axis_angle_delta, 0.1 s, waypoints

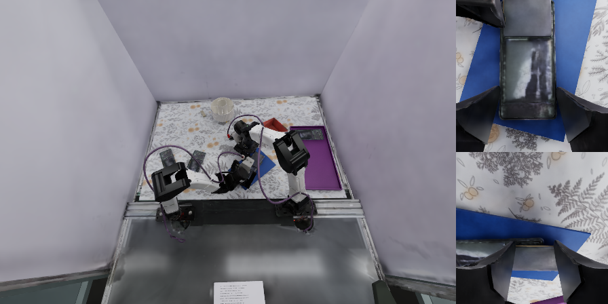R 309 -103 29, 10 10 -99, 79 -61 2, 51. L 191 -66 25, 63 -50 -59, -62 -79 0, 76. Camera -179 -20 952, 49 4 -87, -3 -100 -6

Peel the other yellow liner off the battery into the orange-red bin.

right position: 1.7 1.8 0.1; rotation: -0.03 0.02 -1.00 13.3; gripper: 4.4
left position: -0.1 0.2 -0.4; rotation: 0.75 0.66 -0.02 0.7; gripper: 5.7
